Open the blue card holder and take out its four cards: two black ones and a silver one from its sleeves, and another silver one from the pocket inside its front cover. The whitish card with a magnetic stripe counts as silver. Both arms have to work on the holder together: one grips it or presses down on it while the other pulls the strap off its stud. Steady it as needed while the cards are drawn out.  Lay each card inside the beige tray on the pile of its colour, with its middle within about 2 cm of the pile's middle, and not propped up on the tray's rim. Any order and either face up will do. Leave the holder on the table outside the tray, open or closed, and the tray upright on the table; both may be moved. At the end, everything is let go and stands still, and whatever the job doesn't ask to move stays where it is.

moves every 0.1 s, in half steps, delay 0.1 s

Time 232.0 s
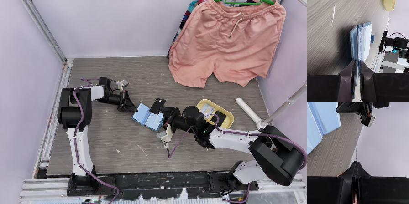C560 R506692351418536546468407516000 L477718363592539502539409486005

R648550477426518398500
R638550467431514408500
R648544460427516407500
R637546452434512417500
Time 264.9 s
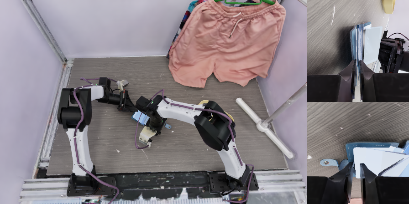C560 R505725345497600502411496546013 L477718363592539502539409486005

R482476504503498512500
R482476504503498512500
R482476504503498512500
R482476504503500512500
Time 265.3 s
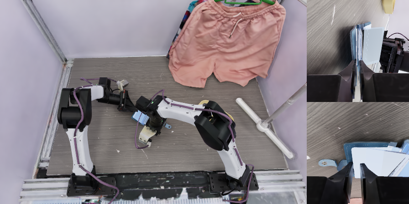C560 R504725345496600503411495546014 L477718363592539502539409486005

R484476505503500510500
R484478505503500510500
R484478505503500510500
R485480507504500508500
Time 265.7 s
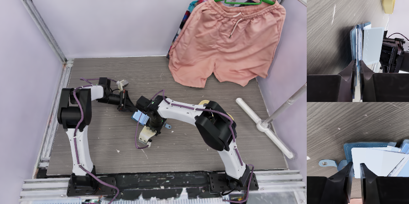C560 R504724345494600502411494546014 L477718363592539502539409487005

R490484507504500505500
R510494500
R521504495498500489500
R522506494497500488500
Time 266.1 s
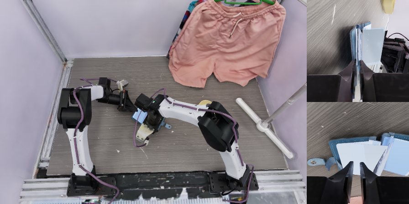C560 R499721347486599505412485545014 L477718363592539502539409487005

R522506494498500489500
R518506496500500490500
R514508498500500493500
R510506500
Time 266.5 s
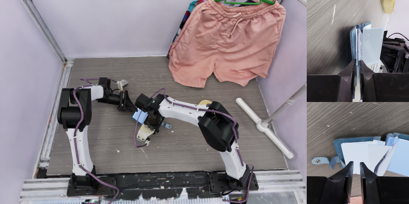C560 R500721346488599504412488545014 L477718363592539502539409487005

R506506499
R503506500
R503506500
R501506498
R501506498
R501506498
R501506498
R501506498
R501506498
R501506498
R501506498
R500504500
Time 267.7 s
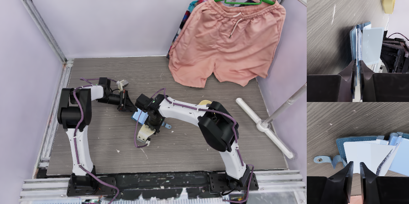C560 R501721346490599504412489545014 L477718363592539502539409486005

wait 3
R491492506
R483482510
R472474514
R464468518500500503500
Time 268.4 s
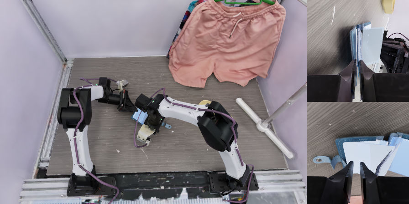C560 R500721347490599504412489545014 L477718363592539502539409486005

R456470520504500505500
R453474520502500507500
R452482522505502511500
R453484520505502511500
